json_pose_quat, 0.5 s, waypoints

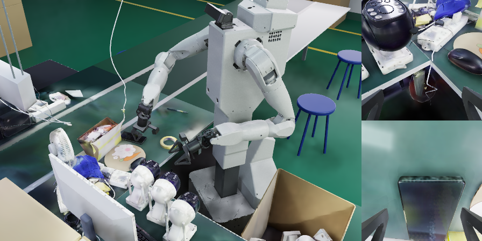R 538 -117 33, 17 -17 -97, 68 73 -1, 83. L 449 241 124, 93 -1 -37, -1 -100 -1, 89. Camera 888 1561 1298, -28 -78 -56, -94 34 0
{"right": {"position": [0.538, -0.117, 0.033], "rotation": [0.111, 0.361, 0.924, -0.049], "gripper": 0.083}, "left": {"position": [0.449, 0.241, 0.124], "rotation": [0.000, 0.829, -0.006, 0.560], "gripper": 0.089}}

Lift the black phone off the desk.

{"right": {"position": [0.544, -0.114, 0.016], "rotation": [0.113, 0.366, 0.923, -0.044], "gripper": 0.042}, "left": {"position": [0.448, 0.231, 0.126], "rotation": [0.028, 0.830, -0.059, 0.555]}}
